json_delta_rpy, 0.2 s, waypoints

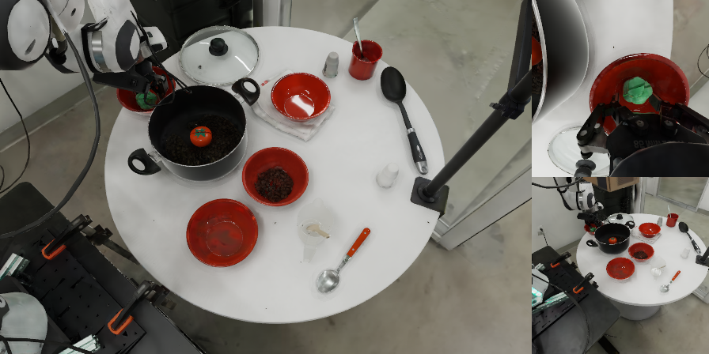R 565 336 22, 0 0 -100, -40 92 0, 68. Camera 248 -368 871, 34 30 -89, 64 -77 -1

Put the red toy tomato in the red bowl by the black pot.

{"arm": {"position": {"x": -1.4, "y": -0.7, "z": 2.4}, "rotation": {"roll": 0.0, "pitch": 0.2, "yaw": 0.0}, "grip": 0.77}}
